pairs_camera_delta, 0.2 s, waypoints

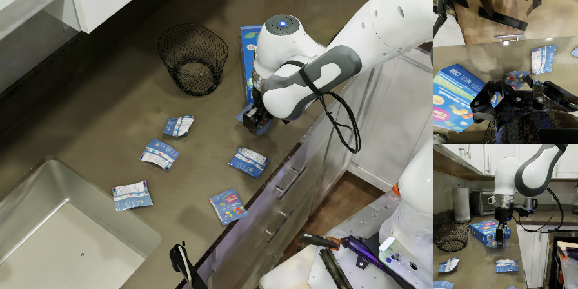R 112 -53 1462, -5 56 83, -66 61 -44, 61. Camera 1202, 0 -58 -81

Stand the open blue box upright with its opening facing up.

position x=-34 y=+3 z=-2 rotation rx=-1.6 ry=+13.5 rz=+15.5 grip=-34
